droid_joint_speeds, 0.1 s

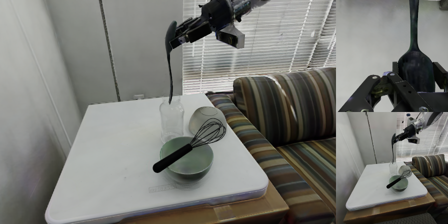R joints 20 30 -32 -106 95 112 -126, 719 92 341, 45 78 -43, -87 49 0, 54. Camera 311 470 448, 65 -56 -51, -67 -74 -4

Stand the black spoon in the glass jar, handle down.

[-0.08, 0.31, 0.10, 0.03, 0.21, -0.05, -0.26, 0.84]
